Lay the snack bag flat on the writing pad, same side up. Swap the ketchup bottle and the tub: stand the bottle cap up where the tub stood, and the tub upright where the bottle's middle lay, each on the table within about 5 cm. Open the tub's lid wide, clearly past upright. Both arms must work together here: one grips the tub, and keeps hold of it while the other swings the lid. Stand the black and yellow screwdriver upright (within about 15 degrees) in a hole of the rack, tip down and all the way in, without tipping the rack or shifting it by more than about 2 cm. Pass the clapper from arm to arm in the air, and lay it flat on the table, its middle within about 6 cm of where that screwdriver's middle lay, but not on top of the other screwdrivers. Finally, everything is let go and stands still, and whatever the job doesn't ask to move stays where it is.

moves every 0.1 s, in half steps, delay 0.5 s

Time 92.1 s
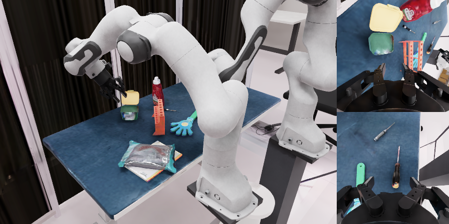C530 R557661535536583543580496440085e616521503 L442650542560580499580440497040e483556464

R518522493504510501500
R517518491504510501500
R514512494503508500500
R511506494503508500500
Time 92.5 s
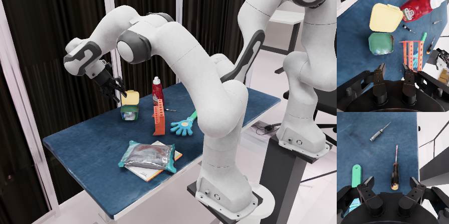C530 R559665535538581544577498436085e612522501 L442650542560580499580440497040e483556464

R510502493501506501500
R508502494501506501500
R508502494
R508502494
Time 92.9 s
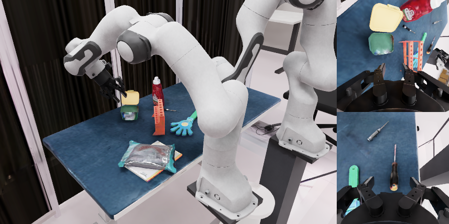C530 R560667535539581544576499435085e610523500 L442650542560580499580440497040e483556464

R507500496
R506500497
R504498499
hold
